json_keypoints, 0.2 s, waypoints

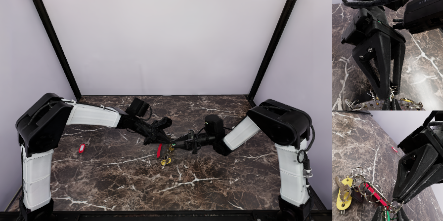R 281 -36 75, -5 98 -18, 70 16 70, 19. L 283 -5 92, -16 -84 -51, -98 18 2, 2. Camera -171 2 656, 76 0 -65, -1 -100 0
{"right": {"points": [286.5, -154.4, 96.4, 266.9, -39.6, 61.4, 294.3, -33.3, 89.0]}, "left": {"points": [303.0, 96.1, 152.9, 272.6, -3.2, 91.8, 293.9, -7.1, 91.3]}}

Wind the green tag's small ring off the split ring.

{"right": {"points": [285.3, -154.6, 96.9, 262.6, -40.5, 57.8, 298.0, -32.6, 93.3]}, "left": {"points": [303.8, 95.9, 154.1, 274.4, -3.8, 93.4, 294.1, -7.4, 93.0]}}
